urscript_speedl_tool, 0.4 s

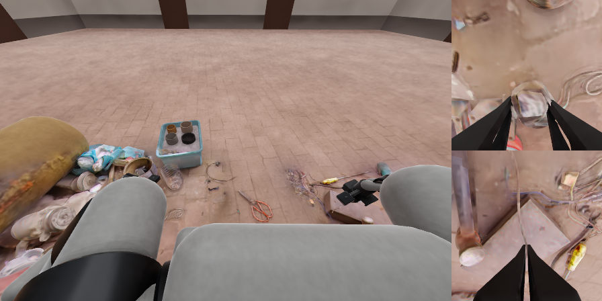R 557 630 296, 1 100 0, -35 0 94, 3. L -353 684 309, 4 99 14, 98 0 -21, 41. Base. Camera 751, 0 71 70, 100 0 0

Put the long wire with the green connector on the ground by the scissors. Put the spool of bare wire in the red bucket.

speedl(in_tool([0.014, 0.008, 0.000, 0.00, 0.00, 0.05]), a=5) # right
rq_move(255) # right
speedl(in_tool([-0.002, 0.005, -0.010, 0.00, -0.01, 0.02]), a=5) # left
rq_move(255) # left
set_base([0.000, 0.000, 0.000])
